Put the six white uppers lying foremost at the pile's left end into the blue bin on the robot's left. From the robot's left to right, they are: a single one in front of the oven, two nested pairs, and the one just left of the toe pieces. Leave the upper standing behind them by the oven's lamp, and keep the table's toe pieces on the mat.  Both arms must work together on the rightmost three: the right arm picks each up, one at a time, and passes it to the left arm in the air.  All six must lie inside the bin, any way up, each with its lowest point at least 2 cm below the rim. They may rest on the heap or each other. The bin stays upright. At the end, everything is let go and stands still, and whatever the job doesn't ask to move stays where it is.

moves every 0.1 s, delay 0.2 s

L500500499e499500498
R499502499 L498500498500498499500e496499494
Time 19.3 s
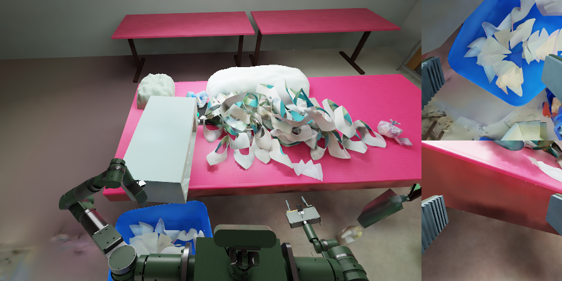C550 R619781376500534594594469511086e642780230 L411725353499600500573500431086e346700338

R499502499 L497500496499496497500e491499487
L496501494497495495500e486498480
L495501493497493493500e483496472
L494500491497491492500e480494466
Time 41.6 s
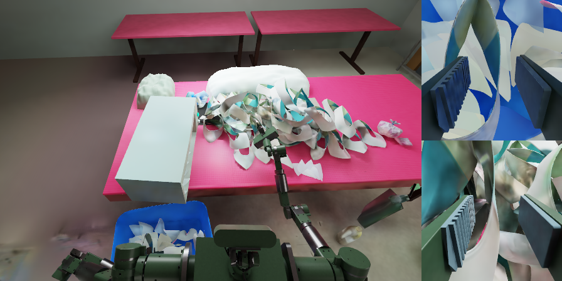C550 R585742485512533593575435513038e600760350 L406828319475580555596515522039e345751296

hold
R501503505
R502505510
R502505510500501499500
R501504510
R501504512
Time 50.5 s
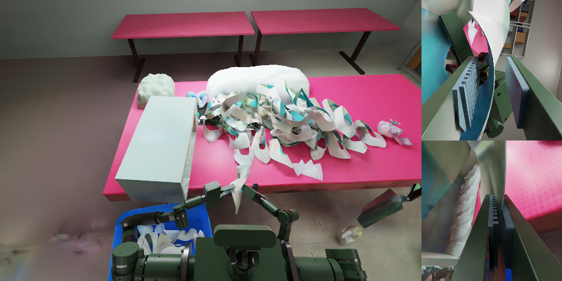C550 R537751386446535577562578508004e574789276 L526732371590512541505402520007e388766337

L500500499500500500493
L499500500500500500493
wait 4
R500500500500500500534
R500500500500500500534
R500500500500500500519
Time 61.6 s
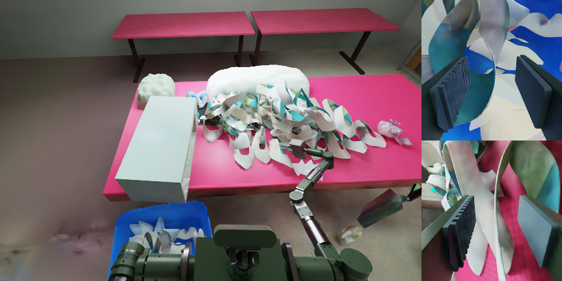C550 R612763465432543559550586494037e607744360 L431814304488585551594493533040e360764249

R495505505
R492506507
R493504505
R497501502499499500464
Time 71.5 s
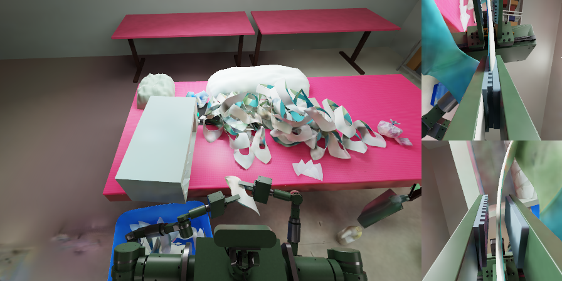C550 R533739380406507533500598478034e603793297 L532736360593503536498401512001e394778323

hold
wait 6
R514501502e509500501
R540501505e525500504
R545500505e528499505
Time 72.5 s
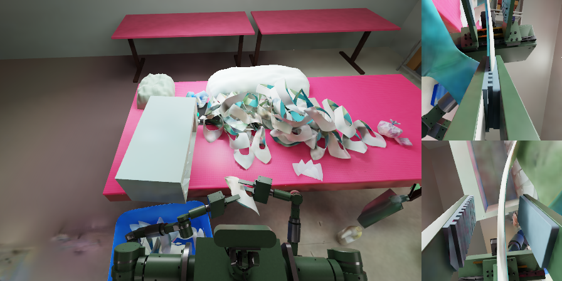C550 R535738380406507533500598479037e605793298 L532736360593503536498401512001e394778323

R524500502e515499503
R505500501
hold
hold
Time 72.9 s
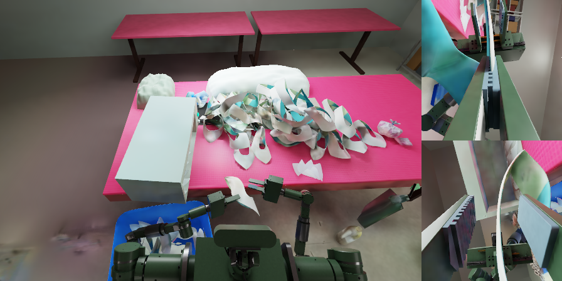C550 R547738381406507534500598478037e611793298 L532736360593503536498401512001e392777323

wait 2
L495507499499500503499e493496501
L481527494496501510499e473487502
L461550487493502519499e451474501
L442565479490503526500e436462497
L426571471487503530500e430452491
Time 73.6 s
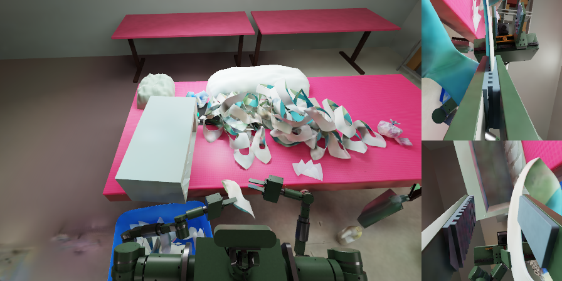C550 R547738381406507534500598479037e611793299 L520751355591525532519404520000e378768322

L417566464486502530500e433447485
L418554462487501527500e442449480
L431539466489501522500e457458480
L456521477493501514500e475474487
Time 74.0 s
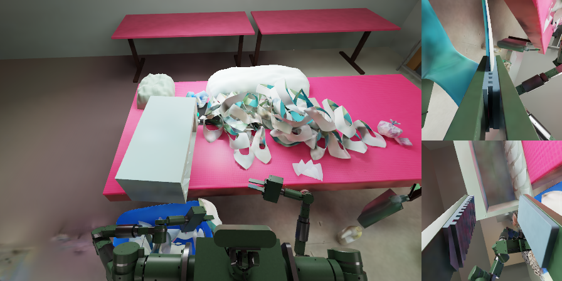C550 R547738381406507534500598479037e611793299 L487777340573565520557426535000e356752319

L484506491498500505500e491490495
L497501499
hold
hold
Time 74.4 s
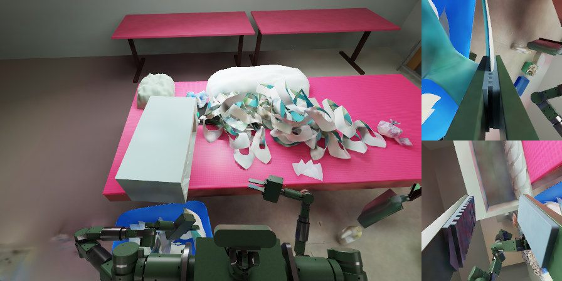C550 R547738381406507534500598479037e611793299 L479781336567572517563432537000e349745316

hold
L491531501499502509500e505505504
L467597498496507528500e517516512
L443635487493514541500e525523517
L447604481493514534500e522519514
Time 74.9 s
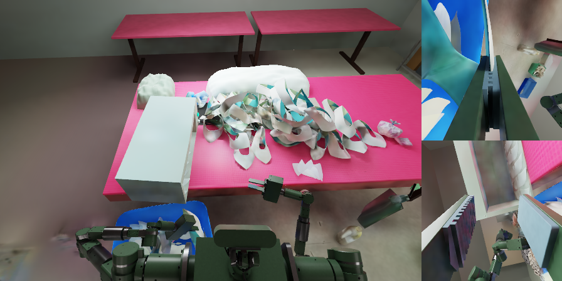C550 R547738381406507534500598479037e611793299 L469808336545588511582454533000e352748318

L477541489497506514500e510509506
L497506498
hold
hold
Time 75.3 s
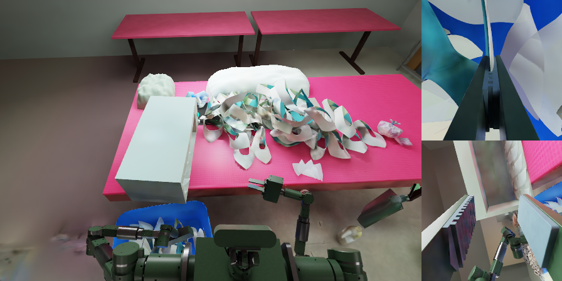C550 R547738381406507534500598479037e611793299 L459827331526596503593474526000e357752321

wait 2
L500506500
L500512500
L500509499
L500506499
L500506500
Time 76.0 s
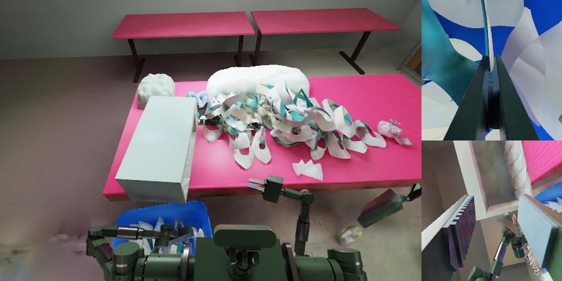C550 R547738381406507534500598479037e611793299 L459829332526596504593474527000e357753321

L500503500500500501540
L500500500500500501540
L500500500500500500525
L500501500500500500505
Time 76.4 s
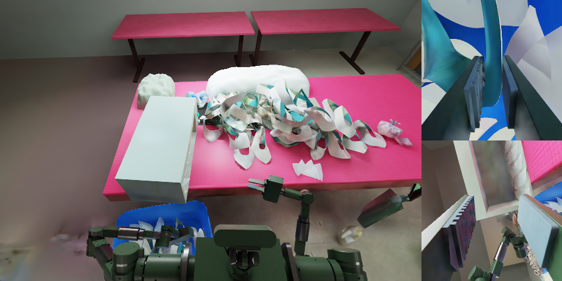C550 R547738381406507534500598479037e611793299 L459831332526597504593474526037e358754320

hold
hold
hold
L497487499
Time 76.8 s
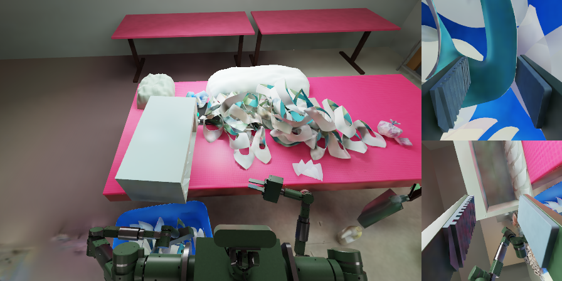C550 R547738381406507534500598479037e611793299 L459831332526597504593474526040e357753321

L496473499
L495466500
L494464500
L496480501
L499496501e499501497
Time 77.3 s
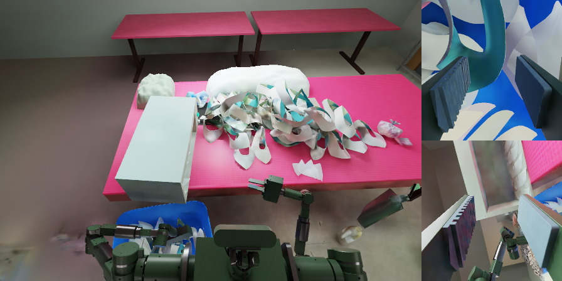C550 R547738381406507534500598479037e611793299 L457817331526597504593474526040e356750322

Le500504496
hold
hold
hold
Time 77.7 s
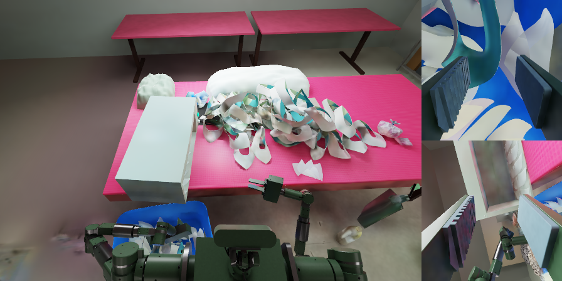C550 R547738381406507534500598479037e611793299 L457816332526597504593474526040e355749322

R499503503501500498500e501499503
R497510515503501492500e503496514
R495518529507503484500e505492527
R497524542510504477500e508488537
R503527552512504472500e510482545
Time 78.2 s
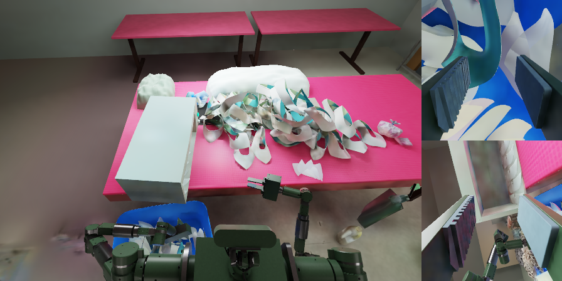C550 R546743387408517536512598483037e613790306 L457816332526597504593474526040e355749322

R511524560514505469500e511478549
R520519564514506468500e512474549
R529513564513507467500e512471547
R535505559512507469500e511470543
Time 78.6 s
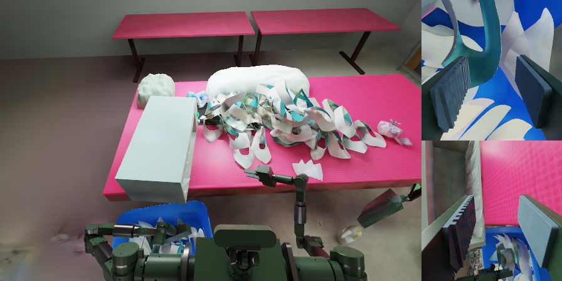C550 R552755415431552551560580499037e618780326 L457816332526597504593474526040e355749322

R535497551510506474500e509473535
R530494538508505480500e507478526
R520494522505504488500e504487515
R507497508502501496500e501495506
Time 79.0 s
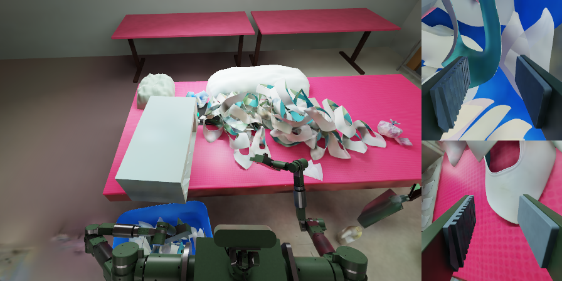C550 R565754434455564563583556502037e621772338 L457816332526597504593474526040e355749322

hold
hold
hold
hold
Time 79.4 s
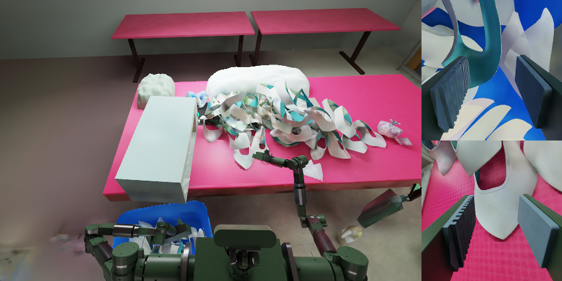C550 R566754435459565564585553502037e622769341 L457816332526597504593474526040e355749322

R500503503500501497500e500498503
R501512510501501488500e499493508
R504519520503501478500e499487514
R510521529505502470500e499482519
R518517534508503464500e499478521
R527508536510504461500e500476522
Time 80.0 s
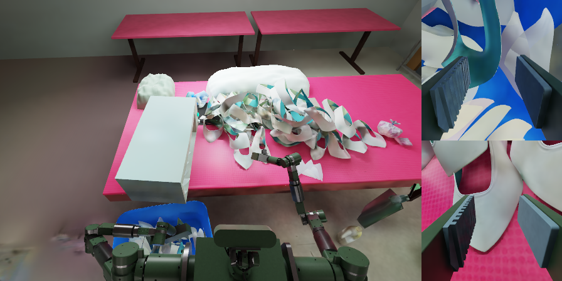C550 R570763445487572568599517500037e622763347 L457816332526597504593474526040e355749322

R532497536511504462500e500476521
R532486533511504466500e500477518
R527482525509504473500e500481514
R516486514505502483500e500488509
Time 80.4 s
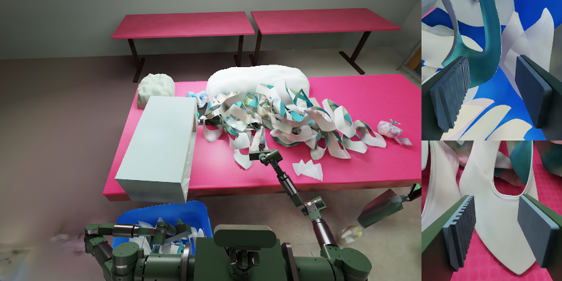C550 R584762459528557577593464493037e622755354 L457816332526597504593474526040e355749322

R505494505502500494500e500495503
hold
hold
hold
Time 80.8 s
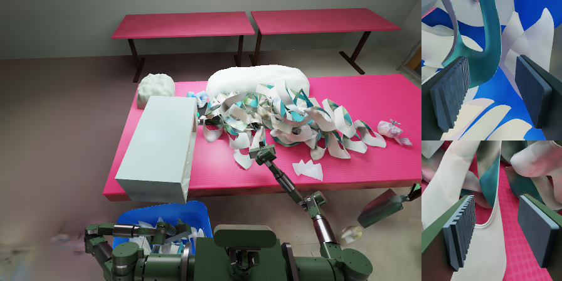C550 R586759462534552579589456491037e622752357 L457816332526597504593474526040e355749322

hold
R502503504
R505507508
R504505506e491509495
R504504506e487511494
R504508508
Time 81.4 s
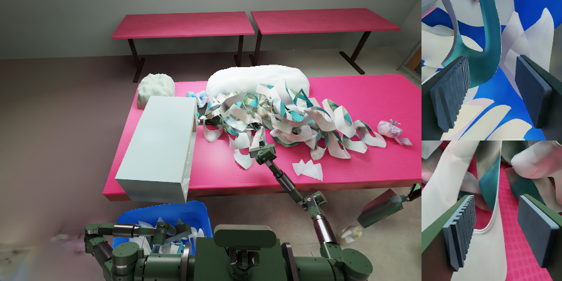C550 R588760464535551579589455490037e622753356 L457816332526597504593474526040e355749322

R504508509
R504507509
R504507510e489506497
R504506508499500499500e486507495
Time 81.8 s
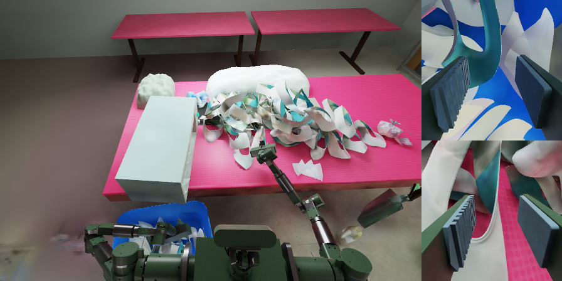C550 R590764468534552579589455491037e619755355 L457816332526597504593474526040e355749322

R504507508
R504507510
R504506509
R504506508e491503498
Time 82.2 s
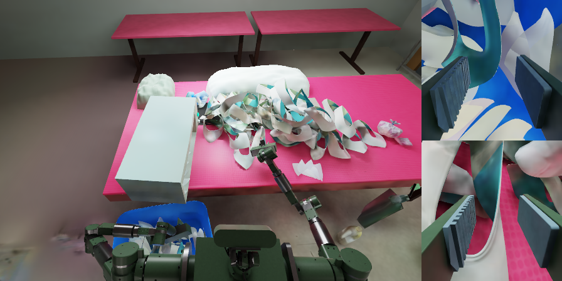C550 R592767472535552578589454491037e616757354 L457816332526597504593474526040e355749322

R504506509e489504497
R501504505500501501464
R499501501500500501464
R500500500500500500481
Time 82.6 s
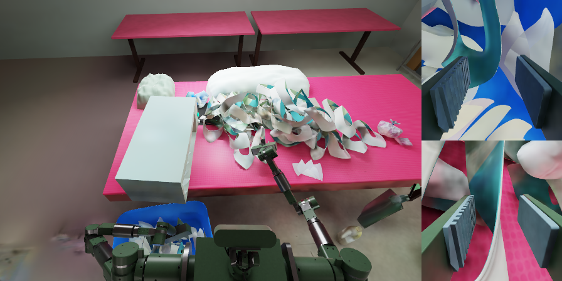C550 R593769475535552578589455491020e614757354 L457816332526597504593474526040e355749322

R501500500500500500493
R500500500500500500494
R499500500500500500495
R501500500500500500495
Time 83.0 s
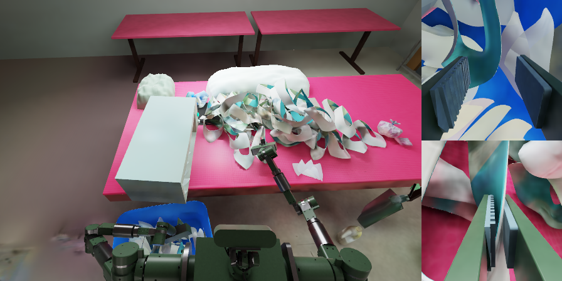C550 R593769475535552578589455491006e614757354 L457816332526597504593474526040e355749322

R502489495
R503478490
R505471487
R507468484
R507467483e498502498
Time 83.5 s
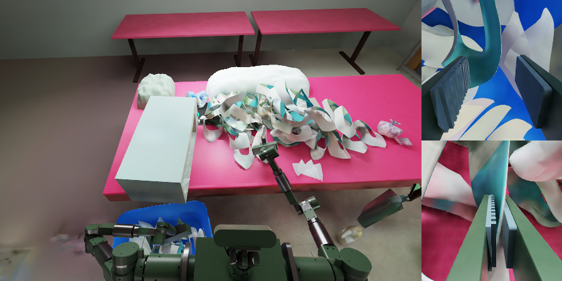C550 R594760470535552578589455491005e615757354 L457816332526597504593474526040e355749322

R507467483e494502498
R504472485
R504475486
R503487492
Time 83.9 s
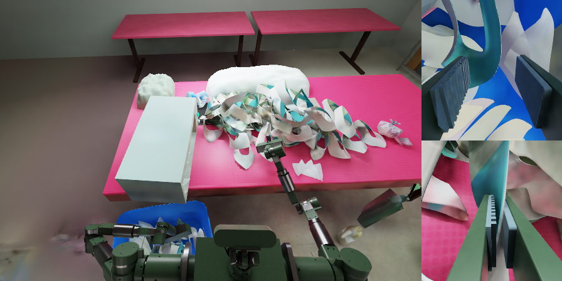C550 R597748464535552578589455491005e615756354 L457816332526597504593474526040e355749322

R501497499
hold
hold
hold
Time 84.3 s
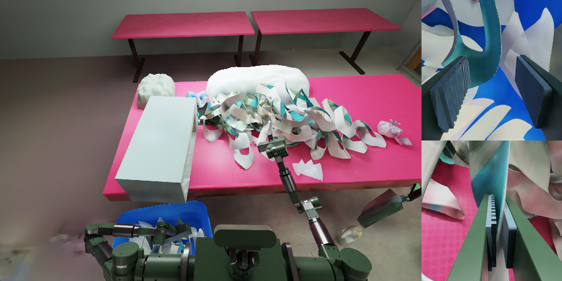C550 R597743462535552578589455490005e616757353 L457816332526597504593474526040e355749322

R496502498501499502496e502503497
R484509492504497508496e505513490
R469518482506494515496e508525479
R456525469507491522496e511535469
R445526454508489528496e515541459
R437525438506488533496e517542451
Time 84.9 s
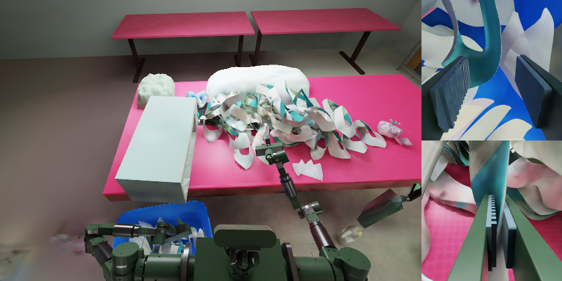C550 R584750454516550585597476495005e619765345 L457816332526597504593474526040e355749322

R434519422503486536496e517540445
R437511411500485536496e517536441
R441502404496486535496e515530442
R451496406494487532496e514523446
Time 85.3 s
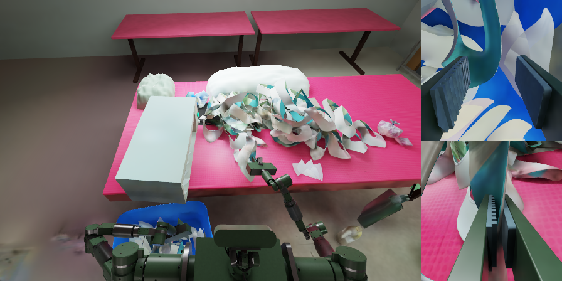C550 R556756423473540587594530515005e625781324 L457816332526597504593474526040e355749322

R462490415494488528496e513517452
R474491433494491520496e510511462
R486494460496495511496e505506479
R495498486498498504496e502502492
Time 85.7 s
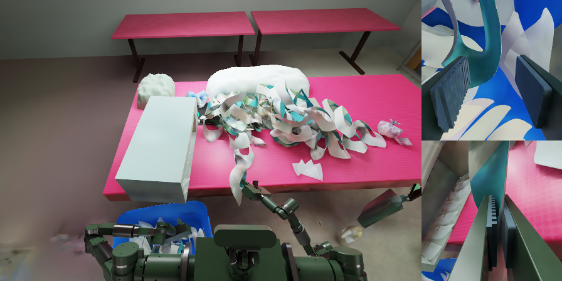C550 R537752385442529577569568526005e630790304 L457816332526597504593474526040e355749322

R499500498
hold
hold
hold
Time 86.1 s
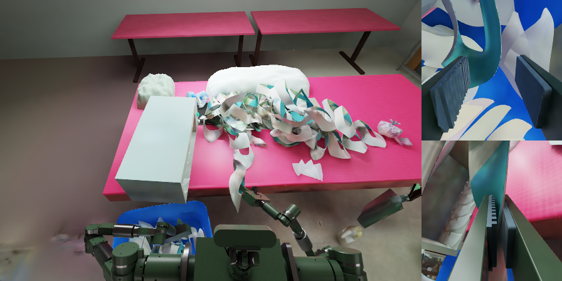C550 R536752384441528576567570526005e631791301 L458815332527596504593473526040e354748322

L508487505502500495500
L516475510504500490500
L521466514506501487500
L524461516506501485500
L525459516507501485500
L526458516507501485500e495498493
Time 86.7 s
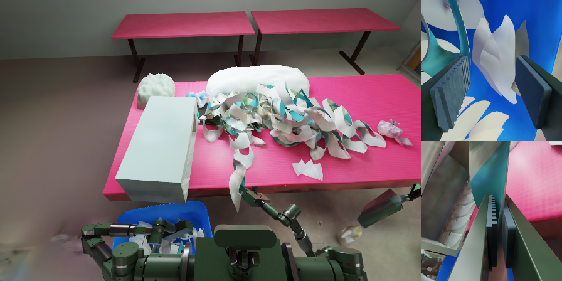C550 R536752384441528576567570526005e631791301 L466803336544589510586455523040e352746320

L527456517507502484500e496500493
L528455517507502483500
L527456517507501483500
L527455517507501483500
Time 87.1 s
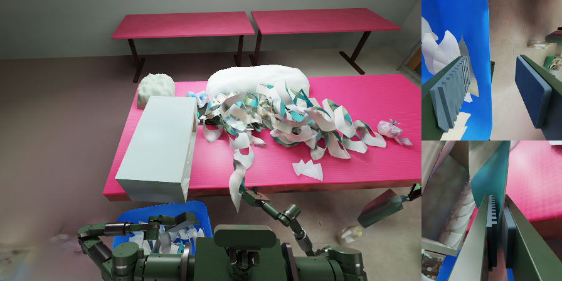C550 R536752384441528576567570526005e631791301 L478783344565574518573433515040e350745319

L528455518508501485500
L528456519509501487500
L528456519510501489500
L529457520510501491500
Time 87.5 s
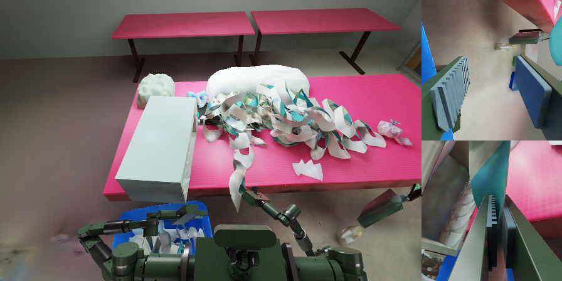C550 R536752384441528576567570526005e631791301 L490764351580555524555417505040e353746322

L529459520511500493500e530514528
L528460520512500495500e534513530
L528461520513500498500
L528462521513498501500
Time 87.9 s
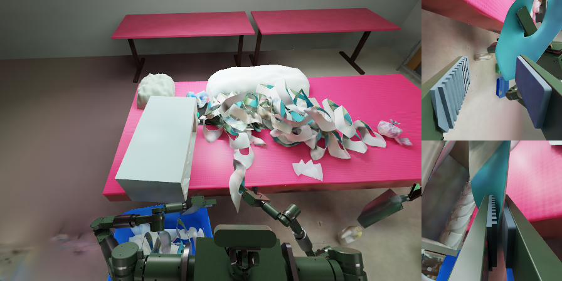C550 R536752384441528576567570526005e631791301 L502746360586541532546412491040e365750333

L525467519512498502500
L522472517512498504500
L512485509506499502500
L504495501
